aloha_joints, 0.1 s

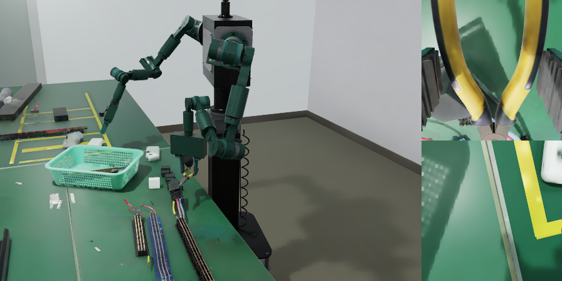R joints -59 62 55 -85 21 80 47, 577 -299 163, 43 -3 -90, -5 -100 1, 79. L joints 78 76 -30 -120 -19 112 38, 190 279 141, 1 1 -100, -87 49 0, 52. Torso joints 55. Base. Camera 388 1990 907, -16 -93 -34, -99 17 0
[1.354, 1.321, -0.530, -2.090, -0.335, 1.953, 0.657, 0.65, -1.028, 1.091, 0.965, -1.485, 0.361, 1.391, 0.813, 0.99, 0.055, 0.000, 0.000, 0.000]

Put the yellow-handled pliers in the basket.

[1.353, 1.320, -0.529, -2.090, -0.335, 1.953, 0.657, 0.49, -1.028, 1.091, 0.965, -1.485, 0.361, 1.391, 0.813, 1.00, 0.055, 0.002, -0.010, -0.014]
